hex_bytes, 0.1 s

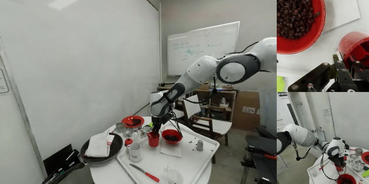R 110 545 753, -1 100 0, -67 0 -75, 7. Camera 649, -1 25 97, 100 6 0

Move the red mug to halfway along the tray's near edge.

800800800800800800FEC
